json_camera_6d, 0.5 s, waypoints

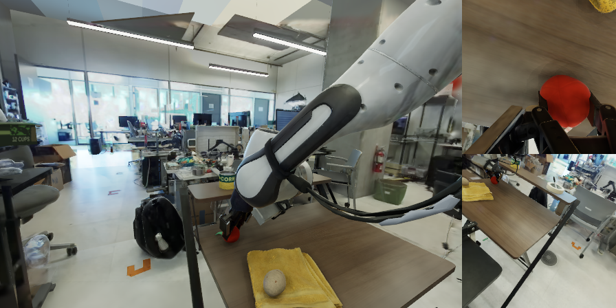R 1 247 584, -28 88 37, -67 10 -74, 42. Camera 372, 3 -98 -17
{"arm": {"position": [0.001, 0.247, 0.584], "rotation": [0.691, 0.457, -0.560, -0.666, 0.102, -0.739], "gripper": 0.042}}

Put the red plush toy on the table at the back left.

{"arm": {"position": [0.001, 0.245, 0.583], "rotation": [0.692, 0.459, -0.557, -0.664, 0.102, -0.741], "gripper": 0.070}}
